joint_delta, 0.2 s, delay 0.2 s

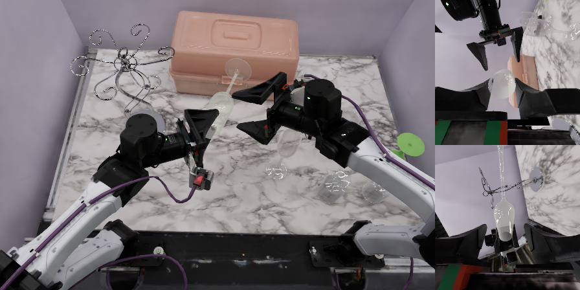R joints 37 72 57 -3 -17 89, 276 5 309, 55 78 -29, -25 -18 -95, 90. L joints -34 48 38 2 35 86, 237 72 309, 37 -92 -11, -16 5 -99, 52. Camera -170 86 936, 49 -3 -87, 0 -100 3

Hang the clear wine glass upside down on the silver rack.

R549581538557545517501 L500500500500500500459
